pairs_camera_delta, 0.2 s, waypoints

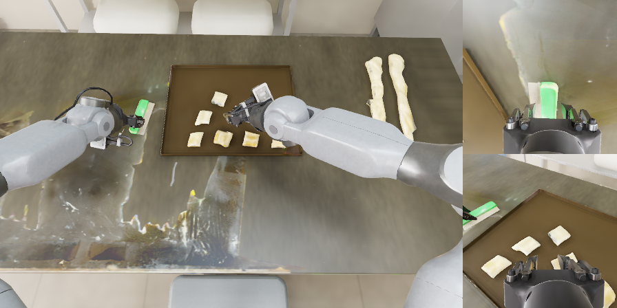R -4 -131 917, -43 -17 89, 80 -53 29, 39. L -321 -114 989, 9 -10 99, -98 -17 7, 48. Camera 843, 1 -47 -88

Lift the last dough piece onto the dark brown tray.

R: position x=+0 y=+0 z=-1 rotation rx=+0.3 ry=-0.4 rz=-0.3 grip=+1 | L: position x=-2 y=-7 z=-18 rotation rx=+0.1 ry=-0.3 rz=+0.4 grip=+1
